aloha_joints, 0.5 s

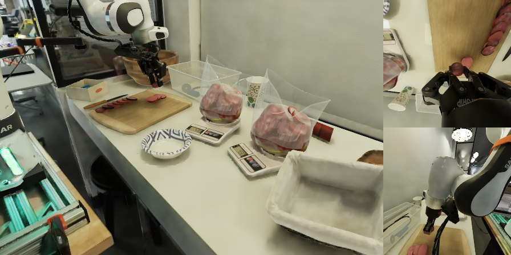R joints 19 17 -5 -135 -4 164 11, 543 138 116, 19 2 -98, -13 99 -1, 41. Camera 1 -667 416, 59 66 -47, 73 -68 -3
[0.328, 0.302, -0.080, -2.358, -0.071, 2.865, 0.185, 0.47]

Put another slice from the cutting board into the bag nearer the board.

[0.328, 0.303, -0.075, -2.358, -0.069, 2.860, 0.187, 0.01]
